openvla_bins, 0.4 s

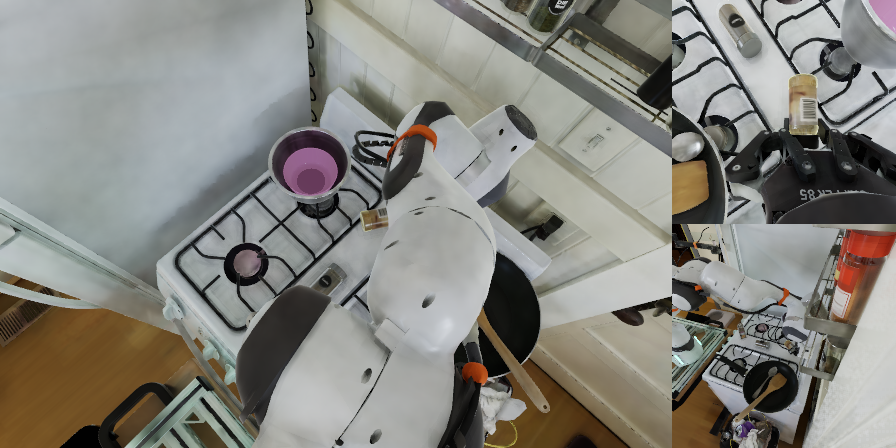R 129 -20 898, -44 39 81, -21 -92 33, 44. Camera 879, 1 -37 -93

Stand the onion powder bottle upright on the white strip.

128 129 129 127 129 128 11
